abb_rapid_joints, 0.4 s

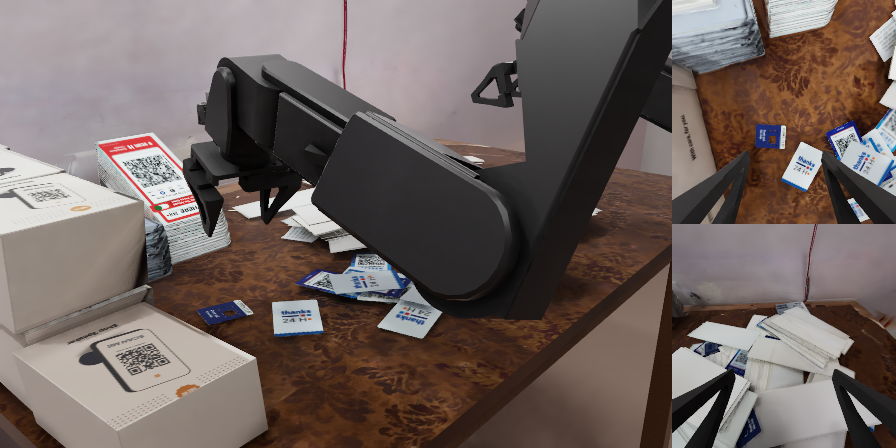R joints 3 4 -3 -112 -6 0 43, 437 -234 193, 92 0 -39, -1 -100 -1, 99. L joints 10 -22 1 96 25 -8 -86, 421 307 108, 34 -6 -94, -17 -98 0, 70. Camera -189 734 358, 68 -65 -33, -69 -72 -1
T_ROB_R: MoveAbsJ [2.6,4.3,-2.6,-112.5,-5.6,0.1,42.9], vmax, fine, tool0;
T_ROB_R: g_MoveTo 99.2;
T_ROB_L: MoveAbsJ [9.9,-22.2,0.9,96.2,24.9,-7.7,-86.2], vmax, fine, tool0;
T_ROB_L: g_MoveTo 69.7;

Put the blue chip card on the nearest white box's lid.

T_ROB_R: MoveAbsJ [2.4,4.2,-2.5,-112.7,-5.5,0.1,43.3], vmax, fine, tool0;
T_ROB_L: MoveAbsJ [18.6,-32.2,-17.0,79.5,35.2,-4.8,-89.4], vmax, fine, tool0;
T_ROB_L: g_MoveTo 71.0;
